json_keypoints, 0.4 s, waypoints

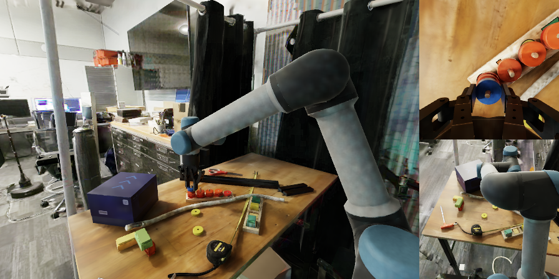R 641 28 65, 1 1 -100, -97 -25 -1, 33. Camera 16 471 461, 73 -64 -24, -66 -75 -1
{"arm": {"points": [640.3, 27.0, 185.2, 666.9, 34.7, 65.5, 615.7, 21.3, 65.0]}}

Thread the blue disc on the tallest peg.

{"arm": {"points": [640.4, 27.3, 179.8, 651.0, 30.8, 59.9, 631.5, 25.8, 59.7]}}
